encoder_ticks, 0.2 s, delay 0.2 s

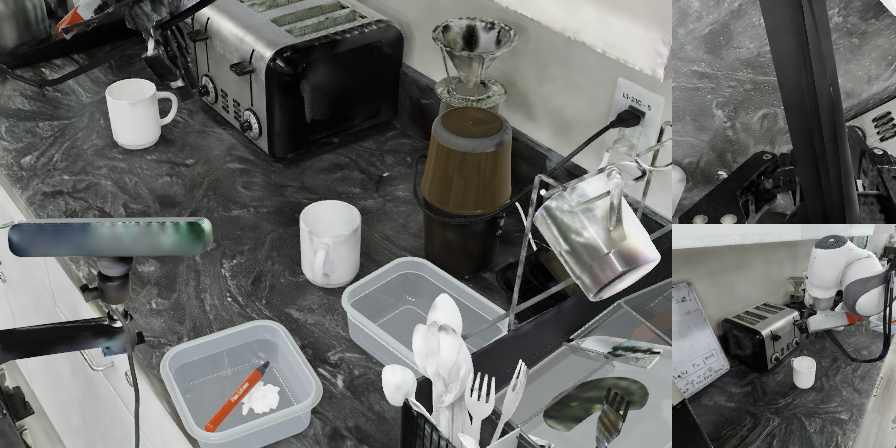R joints 9 8 -1 -129 -32 146 71, 582 49 132, 25 -25 -93, 63 78 -4, 31. Camera 91 -1063 761, 45 66 -59, 83 -56 0
2155,2142,2041,579,1688,3704,2857,31

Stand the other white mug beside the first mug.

2122,2133,2000,559,1658,3744,2861,31
